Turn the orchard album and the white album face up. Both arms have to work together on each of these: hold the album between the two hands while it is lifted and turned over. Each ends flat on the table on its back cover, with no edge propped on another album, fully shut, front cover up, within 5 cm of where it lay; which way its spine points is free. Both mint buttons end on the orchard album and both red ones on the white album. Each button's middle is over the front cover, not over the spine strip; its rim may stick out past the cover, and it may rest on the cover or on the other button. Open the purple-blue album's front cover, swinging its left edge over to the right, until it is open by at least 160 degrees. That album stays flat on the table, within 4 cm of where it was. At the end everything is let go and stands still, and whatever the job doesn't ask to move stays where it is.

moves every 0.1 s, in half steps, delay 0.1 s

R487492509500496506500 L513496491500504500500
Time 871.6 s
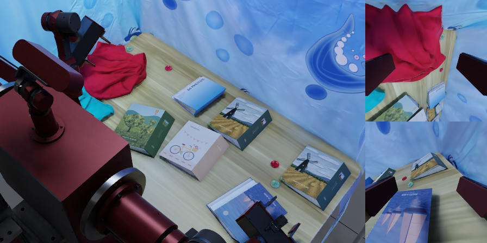C552 R576805400560534573564535431092e487808289 L427793549535584542555445563092e418794475

R476490512499494511500 L524492482498510501500
R447482530501488523500 L550490466494526500500
R420476545502482533500 L569488452493540498500
R405478555503480537500 L577492448492552499492
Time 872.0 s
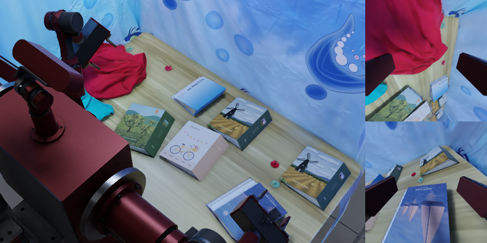C552 R564801407546542578564545438092e490811296 L437792542542585532565447555092e421792475

R397482561502480540500 L577496448492558499492
R391486564502482540500 L570500453490560498489
R391488564504484539500 L567502456487562498491
R391490564504488539500 L563502460489560496490
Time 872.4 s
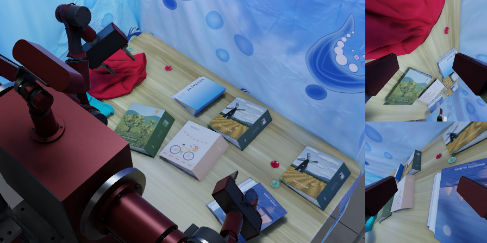C552 R540798420521550584556564448092e491815314 L453793531552585503582449525078e424788477

R391492564504490539500 L561504461490560495491
R394494564504492539500 L557508462489560496489
R391496564504494539500 L555508463489560496491
R390496565506496537500 L554508465490560495490
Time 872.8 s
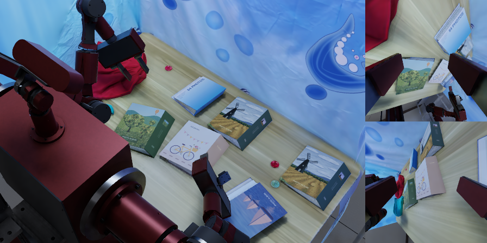C552 R517795434501549587539580454092e479814328 L467795522549583472584447491064e426784482

R390498565507498536500 L554510465492560494492
R390502562506502535500 L551512467492560494491
R390502562506504535500 L549514468490560495493
R389504563509506535500 L549516468492560494500
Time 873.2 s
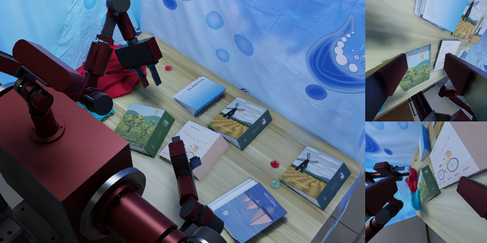C552 R493794448489543590517590459092e460806332 L478798513534577447570441459052e427779489

R392506561512506532500 L548518470494560492500
R395512555512508529500 L542526472493556495500
R404518550509508526500 L537530476493550495500
R430520536506506519500 L524524485497534497500
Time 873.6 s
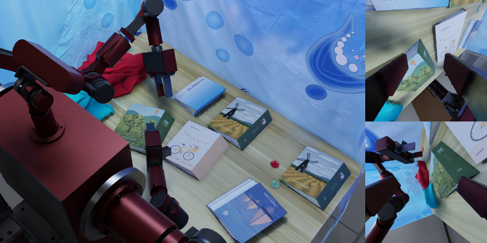C552 R471795461486532594495594468092e445797328 L489805506512573432543435438052e429771498

R456518522505504512500 L512516495499520498500
R479512510502502506500 L503510500499510498500
R493508501 L498500504
R502506499 L497498503
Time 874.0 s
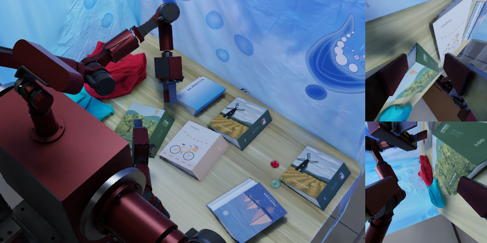C552 R465796464486528595490595470092e441794325 L491807504507572431537434435052e430766501

R502506499 L498496504
R499504498 L497496505
R500506500 L497498505
R500504500
hold
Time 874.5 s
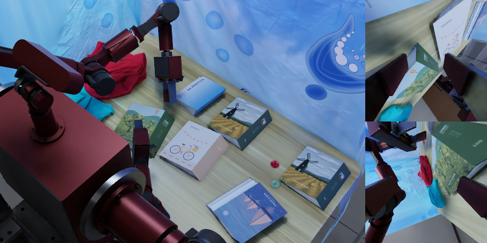C552 R466797464486528595490595470092e441794325 L490807505507572431537434435052e430766501

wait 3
R499508498 L497504497500502500500
R499514496 L496510495499506498500
R500526497498496501500 L492520491499510496500
R500534500498494501500 L488528486498510494500
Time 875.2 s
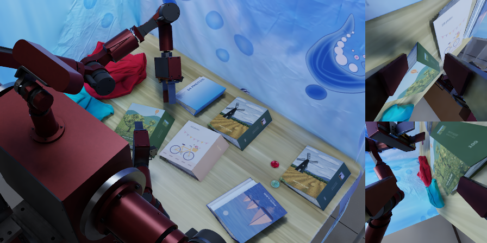C552 R465799463486529595489595470092e442795324 L490808504506572431534433434052e430767501

R504532507498494501500 L487526482496508495500
R506528513 L487522482497508497500
R507516515500498500500 L490514482
R506508516 L493508482
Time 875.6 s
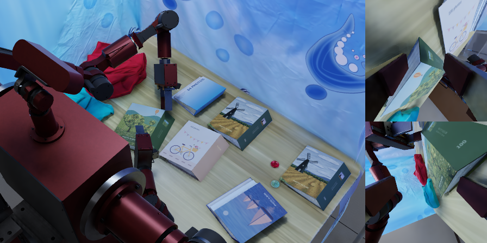C552 R466806465482530594489594468092e447799326 L487814501504570429528431433052e428771499

R506504513 L494506487
R505502509 L495504491
R501500504 L499502496
hold
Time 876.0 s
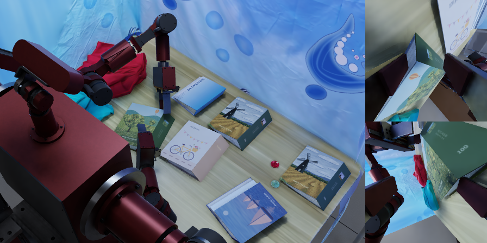C552 R467807467481530594490594468092e448800327 L486814499504571429527431433052e428774497

hold
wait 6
R503502503 L499500498
hold
R500498500503500497500 L499496498499502498500
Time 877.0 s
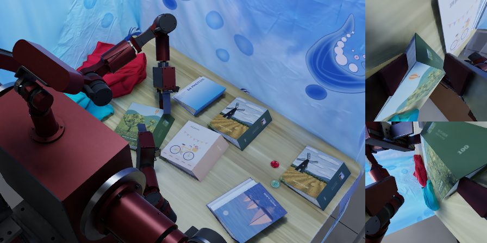C552 R467807467481529594489594468092e449800327 L486814499504571430527431433052e428773497

R497494500505502496500 L499492498497504497500
R495484497513508484500 L496482498492512494500
R492474494520514475500 L496472498487518490500
R491472492519514470500 L494464500484520487500
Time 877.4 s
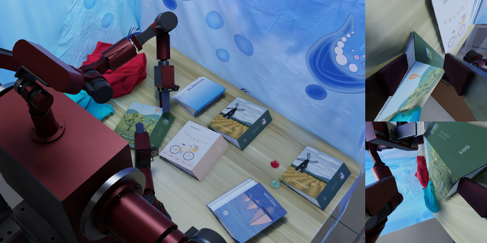C552 R465804467489523597498597477092e449800322 L485811499501567426518427434052e428770500

R486472493518514469500 L494460500483522483500
R488468495517514467500 L494458500483520480500
R486466496513512466500 L493454501483520480500
R486464496510508465500 L493454501485520479500
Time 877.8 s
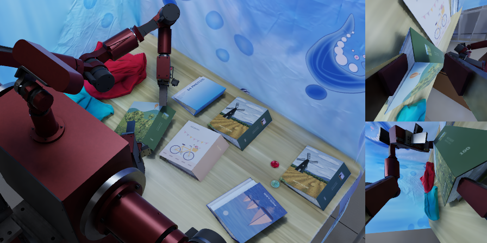C552 R463798466501513599517598487092e450801315 L484804499498559419499419441052e429764505

R486466496510508465500 L491454502485518476500
R487466498510508463500 L491456502485518473500
R486468499507506462500 L491456502487516472500
R486470499504506462500 L491458502487516472500
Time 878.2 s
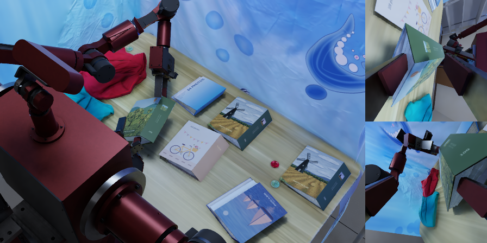C552 R459790465510503599546589493092e449800313 L482793499496549413473416454052e429759509

R489474499503506463500 L490462501485516470500
R490476501503504463500 L491462502487514469500
R490478501502504462500 L491466502488514468500
R492482499502502462500 L491470502488514468500
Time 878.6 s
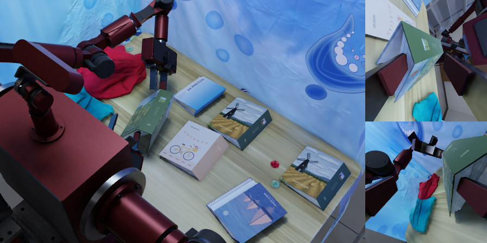C552 R457786465513498599566575493092e448799313 L481786499497542409452420465052e428757511

R493488501500502463500 L493474501487512469500
R497494500502502477500 L496484501492506481500
R496494498502500477500 L496488501493506480500
R496494498500500466500 L493484501491508471500
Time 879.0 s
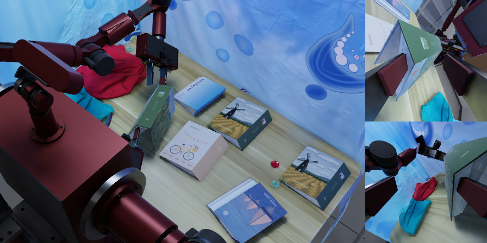C552 R456784465513494599583556492092e448799313 L479782500498535406432431475052e427757512

R499496498500502479500 L496488501493504482500
R500500500500502479500 L496492501492504481500
R499502498498500467500 L496490501488506471500
R499502498499500462500 L496490501488504468500
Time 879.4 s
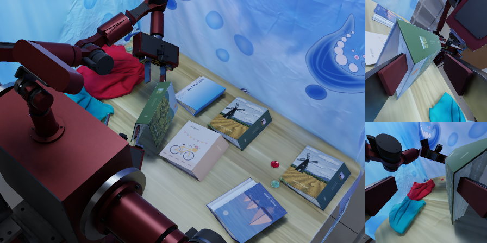C552 R455783465512491599592537492092e451801313 L478779500500529404420443483052e426758513

R502504499499502462500 L496492501487502466500
R503508497499502462500 L496496501487500466500
R503510497500502463500 L497498500488498468500
R502506499500500479500 L499500498494498481500e486522499
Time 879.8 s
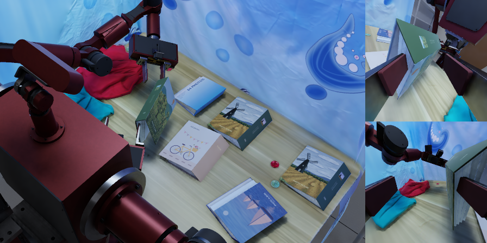C552 R456785464511488599599509490092e454803313 L478778500506519402408464487052e424762513

R503506500500500484500 L499502498495498485500e487520500
R504508499499502480500 L499502498494498481500
R504508499499502477500 L499502498494498481500
R504506499500502484500 L499502498495500485500
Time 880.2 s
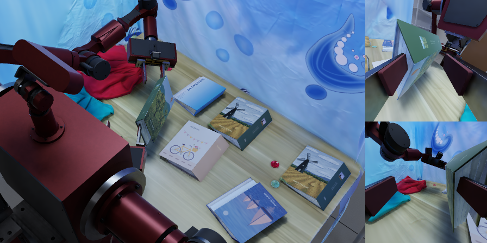C552 R456787464510487599599495490092e457805313 L478778500510514402404475487052e422766512

R504506499500500487500 L498502501498500488500
R503504500500500487500 L500502500500498487500
R504504502500502487500 L499502498498498488500
R503504500499502490500 L499504498498500491500
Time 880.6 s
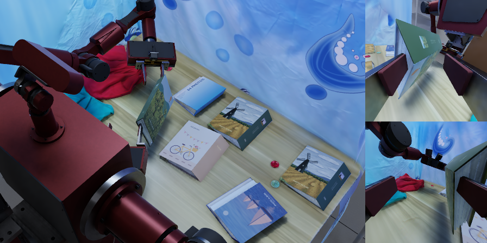C552 R457788464509487599598486489092e459806313 L478779500512512401402484486052e421767512

R503504500499500490500 L500502500498500491500
R503504500499500490500 L500502500499498490500
R503504500501502492500 L499502498499498490500
R503502500500502494500 L499502498499500493500
